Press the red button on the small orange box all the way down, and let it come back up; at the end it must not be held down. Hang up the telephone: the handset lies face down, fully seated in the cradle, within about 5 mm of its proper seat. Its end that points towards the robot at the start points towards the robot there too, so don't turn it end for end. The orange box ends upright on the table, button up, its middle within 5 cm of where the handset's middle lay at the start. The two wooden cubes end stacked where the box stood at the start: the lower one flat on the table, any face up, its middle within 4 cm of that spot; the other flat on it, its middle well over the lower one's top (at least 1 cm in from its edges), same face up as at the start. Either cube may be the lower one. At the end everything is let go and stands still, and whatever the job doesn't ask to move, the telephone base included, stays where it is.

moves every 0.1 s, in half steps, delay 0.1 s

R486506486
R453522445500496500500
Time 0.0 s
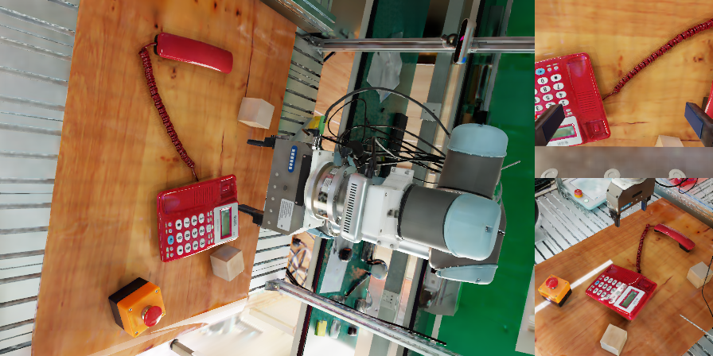C645 R622607198500600500475500403107

R406546382500492500500
R361572306500488500500
R379564327500490500500
R368582271500488500500
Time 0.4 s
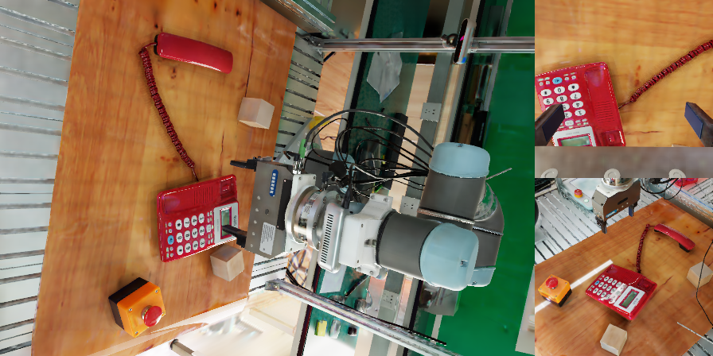C645 R613612187500600500478500403107

R404564322500490500500
R399582271500488500500
R428562323500490500500
R427576282500490500500
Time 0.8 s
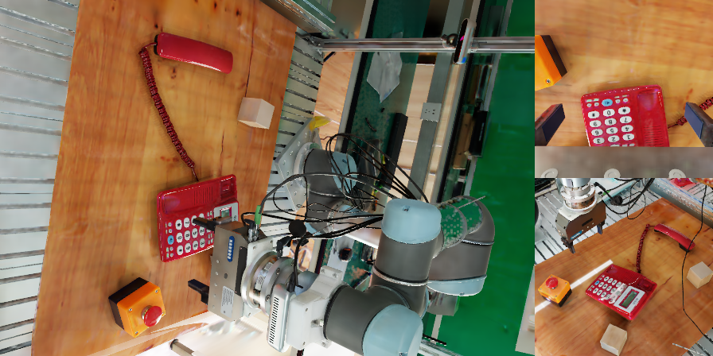C645 R599621162500600500482500402107

R438580274500490500500
R451574295500490500500
R467554347500494500500
R482534402
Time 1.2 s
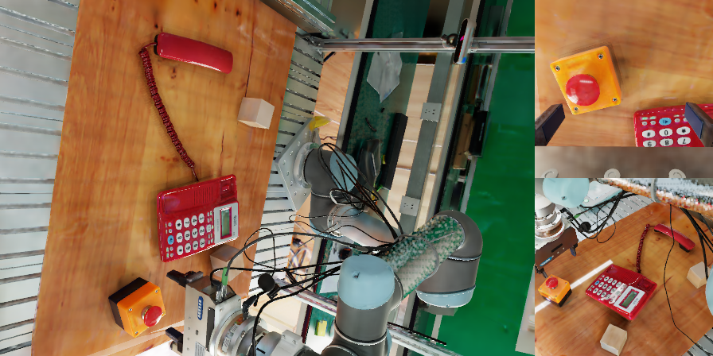C645 R591630137500600500486500401107

R490518448
R494508475
R496504487
R497500494
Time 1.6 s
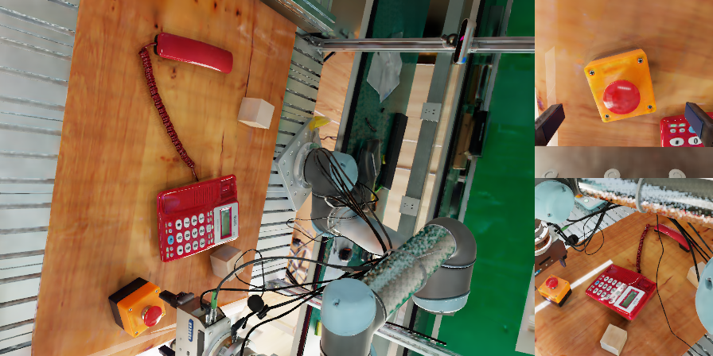C645 R590633128500600500487500401107

hold
hold
hold
hold
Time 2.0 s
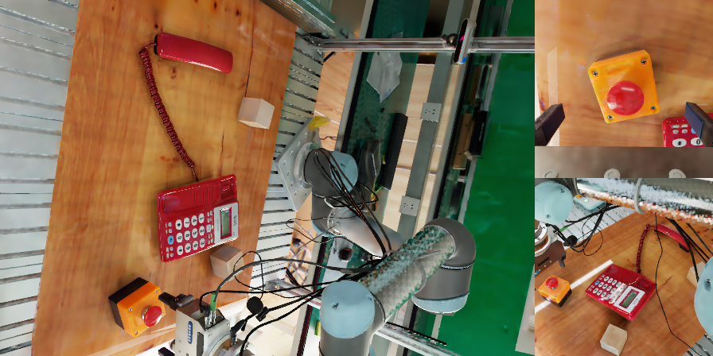C645 R590633128500600500487500401107

hold
R501502501500500500460
R501504501500500500460
R504506501500500500460
R504508501500500500460
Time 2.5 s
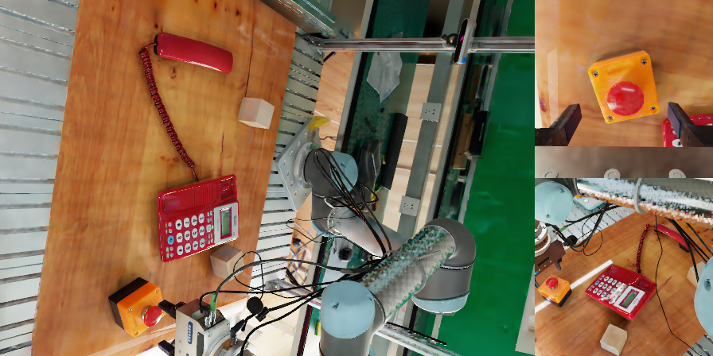C645 R589633128500600500487500401071

R507508501500500500460
R507508501500500500460
R506508500500500500465
R506508500500500500479
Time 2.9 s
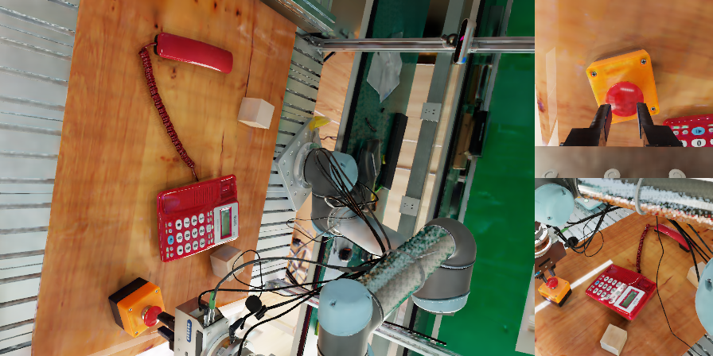C645 R590634128500600500487500401005

R506508500500498500495
R506508500
R504508501
R503510500
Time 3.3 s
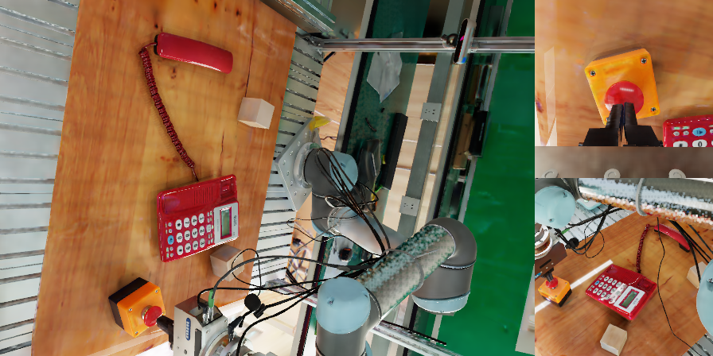C645 R590635128500600500488500401000

R503512500
R503512500
R503514500
R503514500
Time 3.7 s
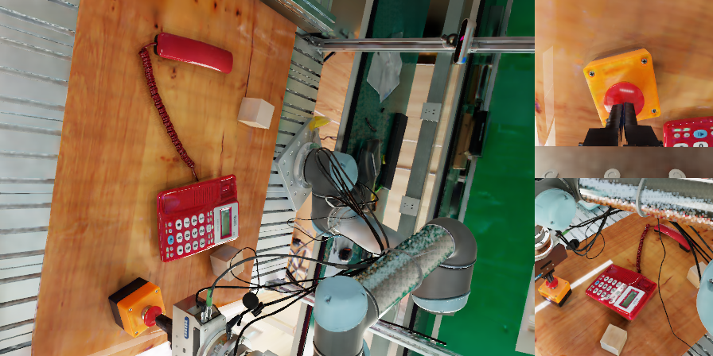C645 R591636128500600500488500401000

R501512501
R501512501
R501512501
R503512500
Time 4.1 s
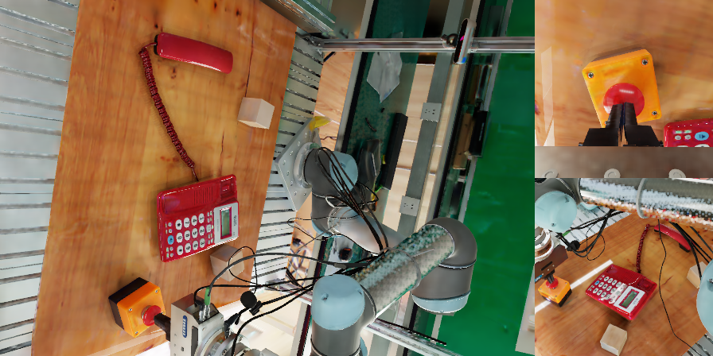C645 R591637128500600500488500401000

R503512500
R503514500
R503514500
R500500500
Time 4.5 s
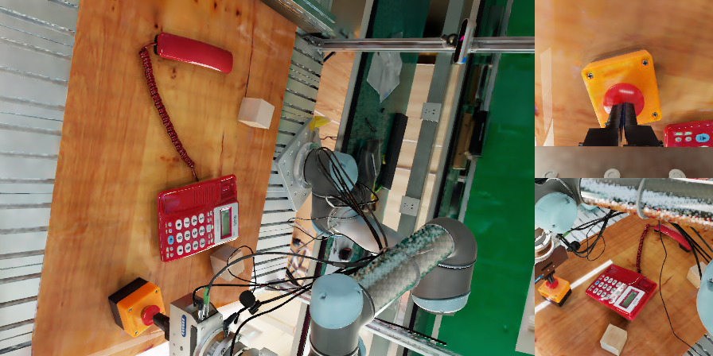C645 R590638128499600500488500401000

hold
R500498500
hold
hold
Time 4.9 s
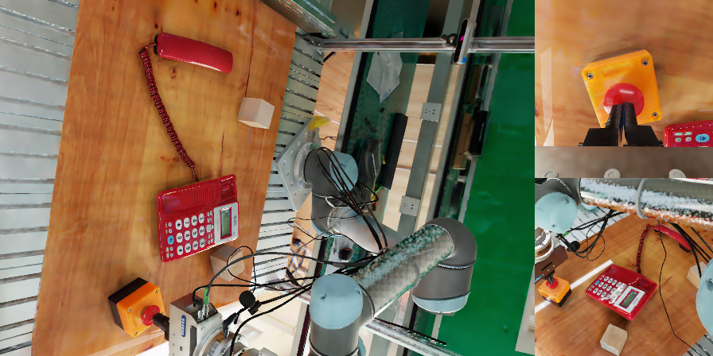C645 R590638128500600500488500401000

hold
hold
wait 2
R504480504499500501540
R506458509500500503540
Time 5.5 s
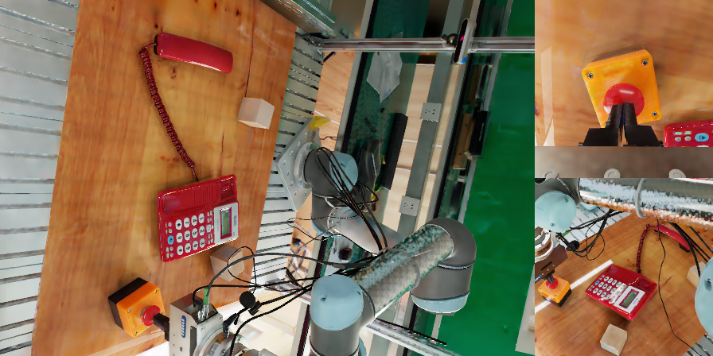C645 R590638128500600500488500401004

R511440520500500503540
R514426531500500503540
R514438528500500500540
R510456521500500500528
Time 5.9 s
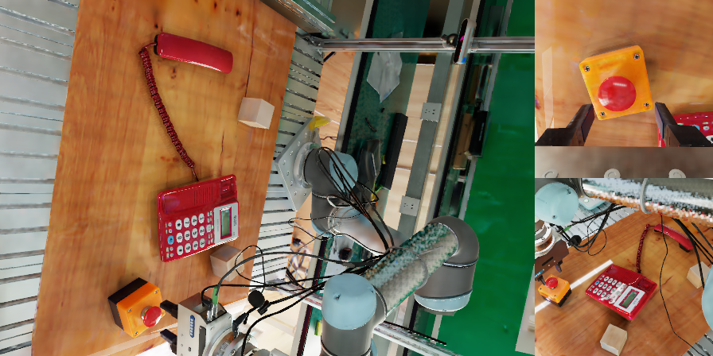C645 R591632130500600500488500401062

R506472514500500500511
R503484506
R500490503
R501492501
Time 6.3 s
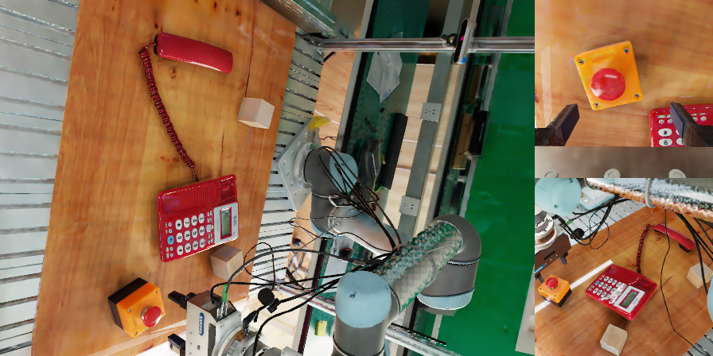C645 R592629132500600500488500401081

R500494500
hold
hold
hold
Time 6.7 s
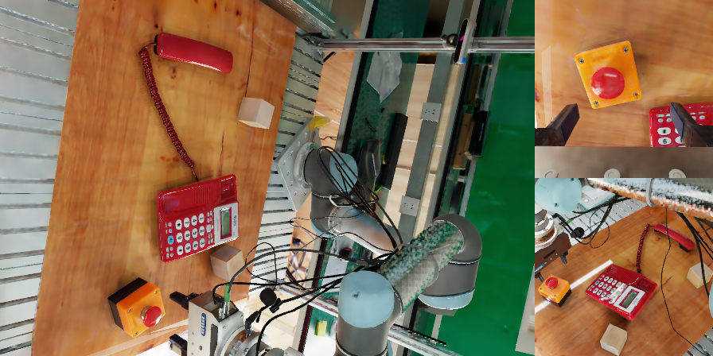C645 R593628132500600500488500401081

hold
R499504518
R498512572
R505522653500502500500
R520536742500504500500
R522532715
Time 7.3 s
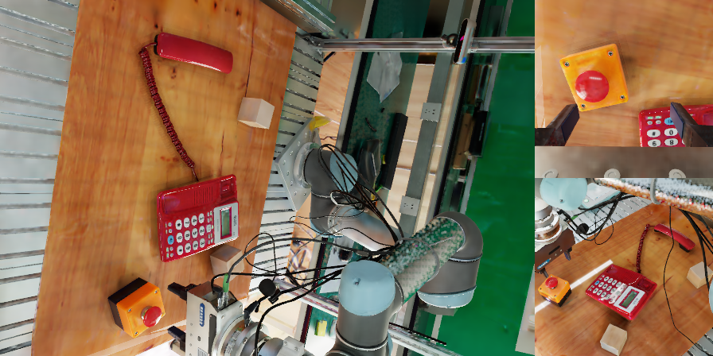C645 R592628140499600500488500401081

R546542773500506500500
R540532708
R574542768
R563534705
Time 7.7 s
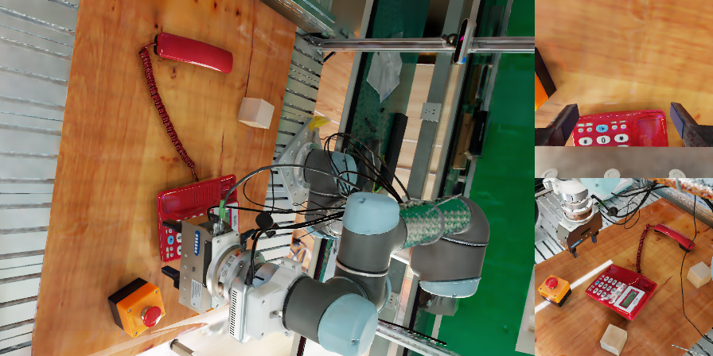C645 R596633170499600500486500401081

R602544762501506499500
R586534700
R629544746501506499500
R604534687
